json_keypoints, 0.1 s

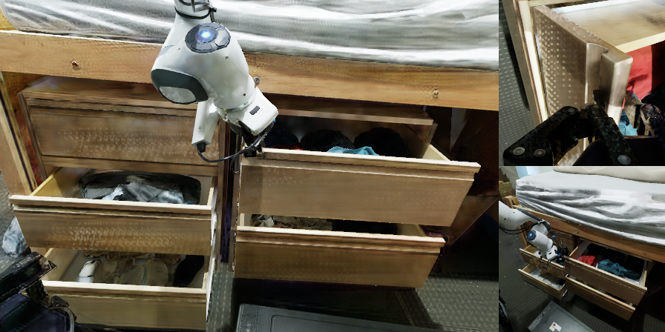R 705 -235 -460, 58 -10 -81, 79 31 53, 26. Camera 50 -453 -114, 81 30 -50, 38 -92 7
{"arm": {"points": [636.0, -223.7, -362.7, 686.9, -242.3, -472.2, 723.5, -228.0, -447.9]}}

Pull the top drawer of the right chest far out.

{"arm": {"points": [564.7, -251.9, -370.6, 617.9, -269.5, -477.1, 634.5, -262.8, -468.1]}}
